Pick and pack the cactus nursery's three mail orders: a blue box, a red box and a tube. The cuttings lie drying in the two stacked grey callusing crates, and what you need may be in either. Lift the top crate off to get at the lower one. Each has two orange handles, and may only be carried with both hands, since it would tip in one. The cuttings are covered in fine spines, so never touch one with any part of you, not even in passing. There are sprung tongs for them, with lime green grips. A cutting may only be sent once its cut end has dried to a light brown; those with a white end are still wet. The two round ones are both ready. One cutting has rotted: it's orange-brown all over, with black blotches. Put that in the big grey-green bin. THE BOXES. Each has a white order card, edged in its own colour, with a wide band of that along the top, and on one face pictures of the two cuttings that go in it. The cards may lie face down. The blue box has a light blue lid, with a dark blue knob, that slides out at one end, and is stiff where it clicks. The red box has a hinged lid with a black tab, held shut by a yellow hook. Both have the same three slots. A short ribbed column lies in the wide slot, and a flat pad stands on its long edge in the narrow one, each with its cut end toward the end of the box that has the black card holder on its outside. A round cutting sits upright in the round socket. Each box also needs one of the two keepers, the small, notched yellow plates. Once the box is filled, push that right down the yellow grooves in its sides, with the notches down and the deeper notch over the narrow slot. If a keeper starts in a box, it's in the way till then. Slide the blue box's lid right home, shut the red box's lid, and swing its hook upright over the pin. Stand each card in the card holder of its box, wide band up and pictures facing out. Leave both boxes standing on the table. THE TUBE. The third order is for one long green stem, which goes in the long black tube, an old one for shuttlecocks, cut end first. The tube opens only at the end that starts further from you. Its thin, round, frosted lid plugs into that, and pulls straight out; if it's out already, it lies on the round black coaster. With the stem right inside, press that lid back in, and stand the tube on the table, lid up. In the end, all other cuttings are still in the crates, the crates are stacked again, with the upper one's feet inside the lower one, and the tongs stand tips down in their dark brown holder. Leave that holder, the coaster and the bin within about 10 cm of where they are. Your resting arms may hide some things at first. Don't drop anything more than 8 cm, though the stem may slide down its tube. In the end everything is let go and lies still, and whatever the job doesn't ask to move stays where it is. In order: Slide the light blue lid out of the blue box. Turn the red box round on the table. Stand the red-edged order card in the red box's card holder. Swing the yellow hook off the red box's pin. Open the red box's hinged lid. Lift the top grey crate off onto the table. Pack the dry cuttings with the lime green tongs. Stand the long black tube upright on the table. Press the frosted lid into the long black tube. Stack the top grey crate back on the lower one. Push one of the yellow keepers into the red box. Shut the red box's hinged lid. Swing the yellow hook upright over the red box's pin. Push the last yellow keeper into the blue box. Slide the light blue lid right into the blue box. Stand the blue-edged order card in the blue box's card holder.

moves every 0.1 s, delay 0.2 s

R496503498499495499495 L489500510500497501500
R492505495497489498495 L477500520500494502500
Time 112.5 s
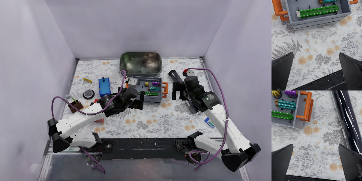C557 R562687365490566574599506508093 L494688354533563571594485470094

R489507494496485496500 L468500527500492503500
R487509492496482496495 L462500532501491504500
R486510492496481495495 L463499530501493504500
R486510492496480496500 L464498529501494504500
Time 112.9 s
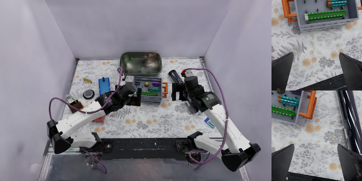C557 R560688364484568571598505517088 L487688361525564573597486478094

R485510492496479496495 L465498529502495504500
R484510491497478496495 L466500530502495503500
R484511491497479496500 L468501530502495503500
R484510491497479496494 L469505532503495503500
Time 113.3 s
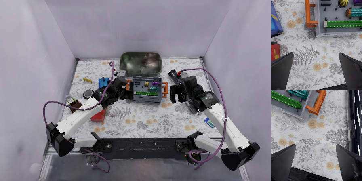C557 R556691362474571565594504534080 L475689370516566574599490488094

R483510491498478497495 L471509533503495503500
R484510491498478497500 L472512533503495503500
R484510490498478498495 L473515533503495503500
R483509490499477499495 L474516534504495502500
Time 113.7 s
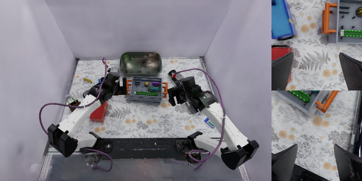C557 R553693360465574558587502549075 L464693378507567574600494497094

R482509490499477499500 L475517533504496502500
R482509490499477500494 L476520533504496502500
R481508490500477500495 L476520534505496502500
R481508490500477501500 L477521533505496502500
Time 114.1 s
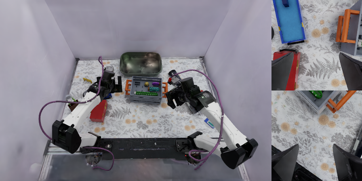C557 R549696357456576549576502564069 L455701386499568573600497504094

R481508490501477502494 L476521534506495502500
R480508491501477503495 L475520534506495502500
R480507492502477503500 L475519534506495502500
R479506493502477504494 L474519535506495502500
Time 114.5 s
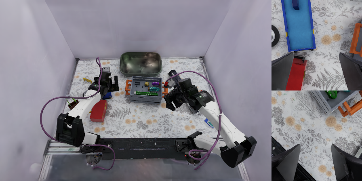C557 R546699354448576539563504577060 L447711393492569572599500511094

R478505493503476505495 L474519535506495502500
R479505493504477505500 L475519534506495502500
R482502495504482505500 L482511526506497501500
R480503493504480506494 L490501519506499501500
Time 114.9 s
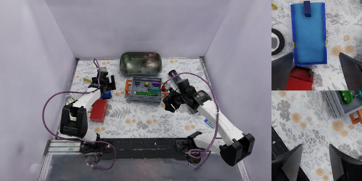C557 R542702352441576528548505587055 L439720400486569571598502518094

R477505492504476508494 L496493513506500500500
R475508490504473509491 L498491511506501500500
R475508489504474509495 L498492509505501500500
R477504490505476510500 L498493508504501501500
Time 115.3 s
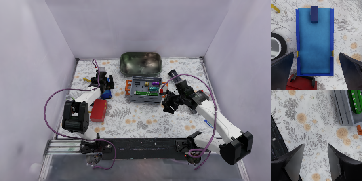C557 R538705349434573518533506594049 L437722403485567572598502519094

R481499493505482509500 L498494506503500501500
R483498495504485508494 L498496504
R484499495504486508494 L499497502
R484500494503486508495 L499498502
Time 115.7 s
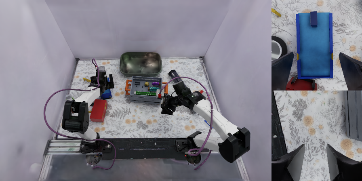C557 R535707347428569509517505598044 L437721404485565574598502519094

R485502493503486507500
R485501493502486507500
R486500494502488507500
R489499495502491506500
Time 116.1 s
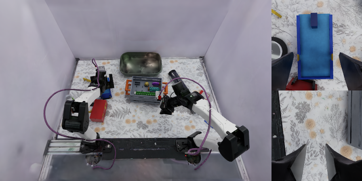C557 R532708346425567503507503600040 L437721405485565575598502519094

R491498495501493505500
R493497496501494505500
R493496496501495504500
R494497497501496504500
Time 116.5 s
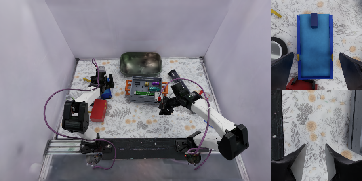C557 R531709346424565500503503600040 L437721405485565575598502519094

R494497497500496504500
R495498497500497503500
R496498498500498502500
R498499499
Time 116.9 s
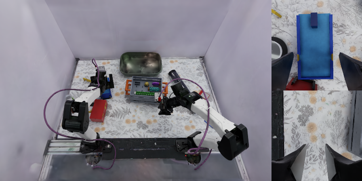C557 R530708345422563499500502600040 L437721405485565574598502519094

hold
hold
hold
hold
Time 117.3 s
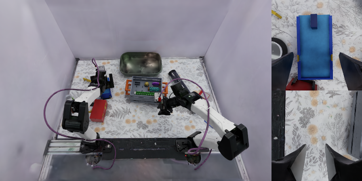C557 R529708345422562498499502600040 L437720405485565575598502519094

L498511499
L497520499
L497526500
L497526497500499500500
L498526495
L499521496
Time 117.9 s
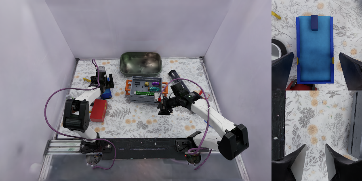C557 R529708345422562498499502600040 L436724406484565575598502519094

L499519497
L499519496
L499518495
L499517494
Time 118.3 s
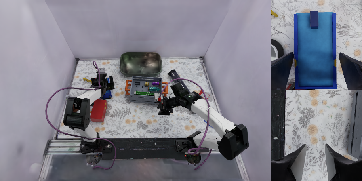C557 R529708345422562498499502600040 L436728406484564575598501519094

L499518494
L499518493
L499516493
L499512493
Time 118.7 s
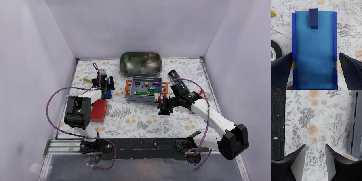C557 R529708345422562498499502600040 L436731407484564575598501519094

L499510493
L499510493
L499509493
L499505496
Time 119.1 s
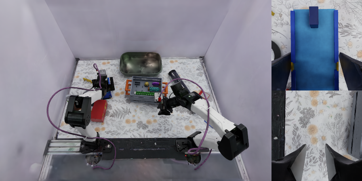C557 R529708345422562498499502600040 L436733406484564575598501519094

hold
hold
hold
hold
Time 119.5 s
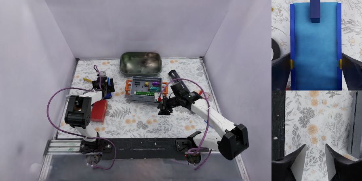C557 R529708345422562498499502600040 L436734405484564575598502519094

hold
R502505504500500506500 L500501499499500500465
R504509509500500512500 L500500499499500500465
R502508508500499512500 L500486499499500500474
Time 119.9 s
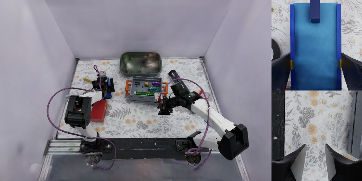C557 R530708345422562498499502600040 L436734405484564575598502519086

R497498508503497511500 L500473499499500500478
R491489505505495509500 L502459495499502500478
R491488502505495507500 L504445492500504500478
R493490501504496506500 L506439495503505499490
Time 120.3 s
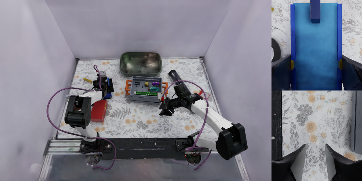C557 R532713347419558499502505600040 L436733404484567573598503520082

R494491501503496505500 L510430497507508499490
R495492501503497504500 L513427498509511498490
R496494501502498503500 L515430495508513498490
R497496501 L518438487508518498490
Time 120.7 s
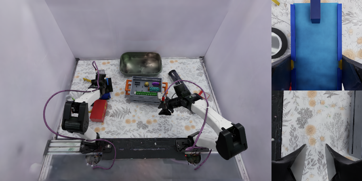C557 R531711347417555498499503600040 L436723399486570570599503516082

R499497502 L521448479507522499490
R500498501 L523459472507525499490
L523468469507527499490
L524479465505528499490
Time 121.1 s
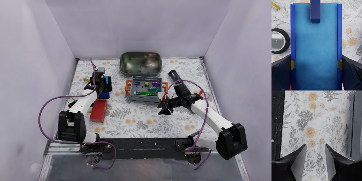C557 R530711347416553497498502600040 L439711393497568573600502502082

L525486464504529499490
L525486465504529498490
L525484466505529498490
L525482466506529497490
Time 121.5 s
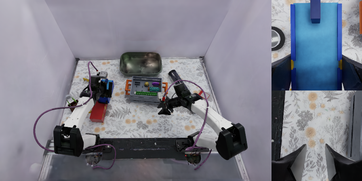C557 R530711347416553497498502600040 L444710381513569571598502480082

L526483466506530497490
L528486467506530497490
L531488468505530497490
L535491471505530497490
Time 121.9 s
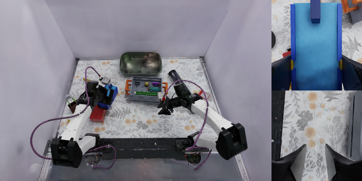C557 R530711347416553497498502600040 L448709371530568567591501459082

L539492472505531497490
L544492474505532496490
L546492476505532496490
L546492477505531495490
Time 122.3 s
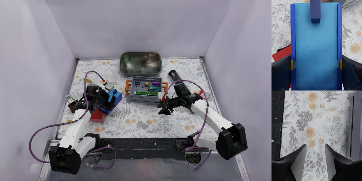C557 R530710347415553497498502600040 L455710363543569558580501440082

L546492478505530495490
L545493477504530494490
L545493477504530494490
L545495478503530494490
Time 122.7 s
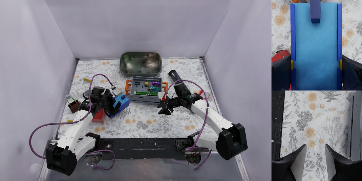C557 R530710347415553497498502600040 L466712356556569546562501422082

L546496478503530494490
L548501480503530494490
L551503484504529493490
L552509490504527492490
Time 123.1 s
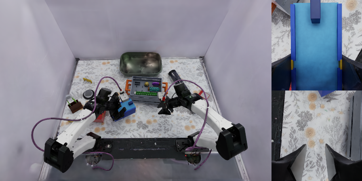C557 R530710347415553497498502600040 L476715350565570529542499409082

L552512495505525491490
L547507499505521490490
L545505501506520489490
L543501503506518489490
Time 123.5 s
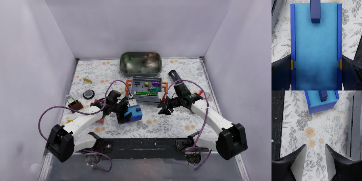C557 R530710347416554498498502600040 L486724347568572514523497403082

L542501502505518489490
L538500500504516489490
L532493499504514489490
L527490499505511489490
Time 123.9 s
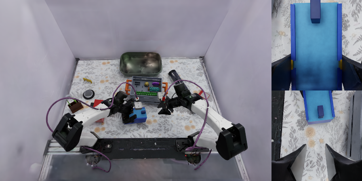C557 R530710347416554498498502600040 L494731348569572507513497401082

L523492497504510490490
L521494496503509491490
L519496495502509491490
L517496494501509492490
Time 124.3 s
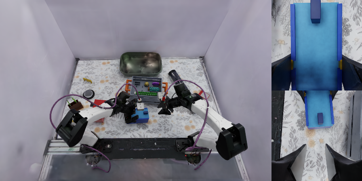C557 R530710347416554498498502600040 L497732349572569507509500400082

L515498493500508493490
L513500492499508494490
L512501491499507495490
L510500490499507495490
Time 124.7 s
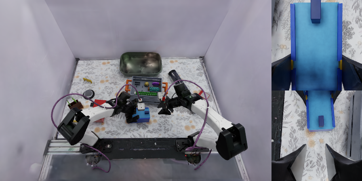C557 R530710347416554498498502600040 L499733350574567507508502400082

L508499490499506496490
L507499490498506497490
L507499490498506497490
L507499490498506497490
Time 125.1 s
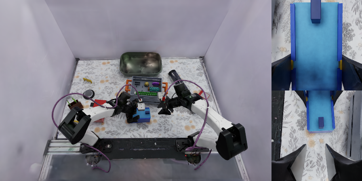C557 R530710347416554498498502600040 L499734351575566506507502400082

L507499490498506497490
L506499490498506497490
L505499491499505498490
L503499492499503498490
L502499495
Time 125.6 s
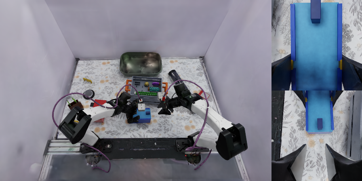C557 R530710347416554498498502600040 L501734349576565504503502400082

L500499497
hold
hold
hold
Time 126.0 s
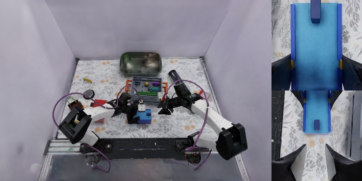C557 R530710347416554498498502600040 L501734348577564502502501400082

R490507500
R480514501
R471521501
R470528502
R478527504499503499500
R482522507500504500500
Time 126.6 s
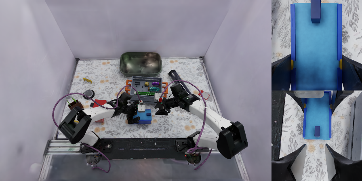C557 R524713346416554495495502600040 L501734348577564502501501400082

R485519507501504500500
R486519505
R490518503
R493517502
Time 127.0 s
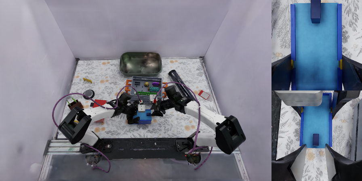C557 R518717347416554497497502600040 L501734348577564502501501400082

R495517502
R496518500
R496519499
R496518499
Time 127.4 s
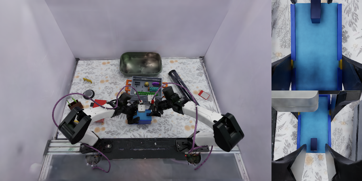C557 R516719348416554498498501600040 L501734348577564502501501400082

R496518499
R498516499
R499514499
R500511499
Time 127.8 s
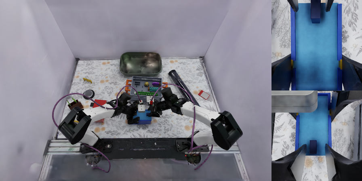C557 R515722348416554498498501600040 L501734348577564502502501400082

R500511498
R501511497
R501512497
R501510497
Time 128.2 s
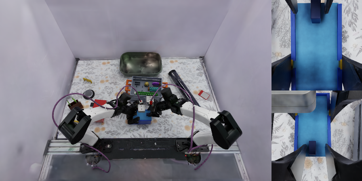C557 R515722348415553499499501600040 L501734348577564502502501400082

R501506499
hold
hold
hold
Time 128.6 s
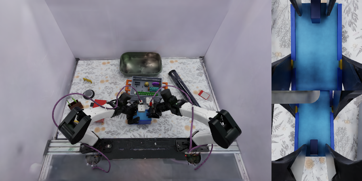C557 R515725347416554498499502600040 L501734348577564502502501400082

R500500500500500500460
R500500500500500500460
R500500500500500500473
R501500502501500500487
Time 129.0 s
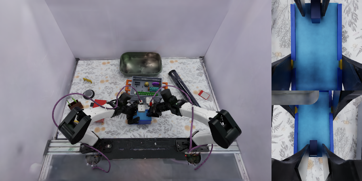C557 R515725347416554497499503600013 L501734348577564502502501400082

R501500502501500500487
R501500502501500500487
R505500502
R509500501
R513500500
R516500500
R518500499
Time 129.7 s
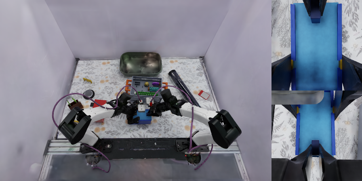C557 R515725347415553497498502600013 L501734348577564502502501400082

R517500499
R516500499
R515500499
R515500499
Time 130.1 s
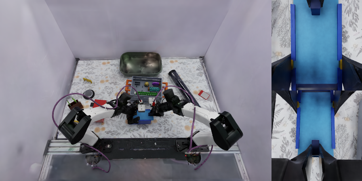C557 R519725347415553497498502600013 L501734348577564502502501400082

R515500499
R512500499
R509500499
R506500499
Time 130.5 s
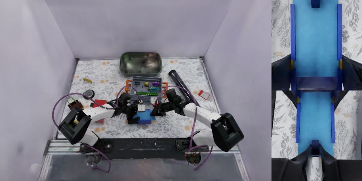C557 R522725347415553497498502600013 L501734348577564502502501400082

R505500499
R504500499
R503500499
hold
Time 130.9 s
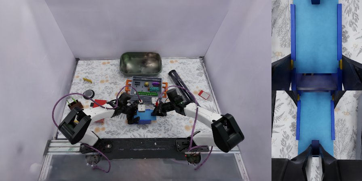C557 R523724347415553497498501600013 L501734348577564502502501400082

hold
hold
hold
R513500500
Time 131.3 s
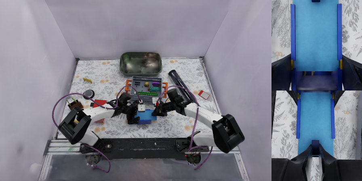C557 R524724347416554497498501600013 L501734348577564502502501400082

R527500500
R539500499
R543500499
R544500499
R544499499
